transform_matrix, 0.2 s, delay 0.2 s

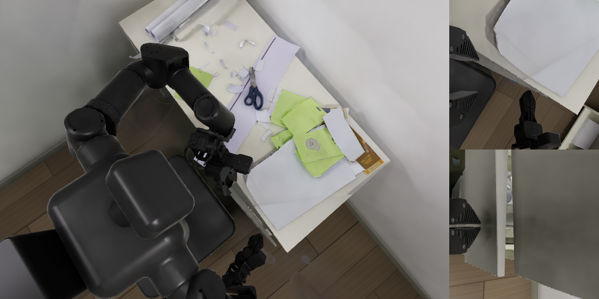R 202 -323 -194, 65 14 -75, 9 -99 -10, 3. L 225 -72 93, 0 -42 -91, -86 -46 21, 44. Camera 175 -107 997, 12 16 -98, 80 -60 0
right matrix: 0.758 0.092 0.645 0.202 0.002 -0.990 0.138 -0.323 0.652 -0.104 -0.751 -0.194; gripper: 0.003
left matrix: 0.510 -0.860 0.004 0.225 -0.781 -0.465 -0.418 -0.072 0.361 0.210 -0.909 0.093; gripper: 0.044

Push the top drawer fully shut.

right matrix: 0.748 0.090 0.657 0.232 -0.003 -0.990 0.140 -0.323 0.663 -0.107 -0.741 -0.193
left matrix: 0.509 -0.861 0.003 0.224 -0.781 -0.464 -0.418 -0.072 0.361 0.211 -0.909 0.094
